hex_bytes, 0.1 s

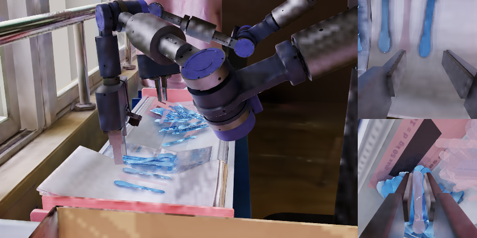R -60 432 1583, 9 99 -8, 86 -4 50, 13. L -133 394 947, 8 100 -1, -4 0 -100, 43. Camera 471, 0 31 95, 100 0 0

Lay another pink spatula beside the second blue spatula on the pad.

79B7D77608047F1822E88850798796835806685870
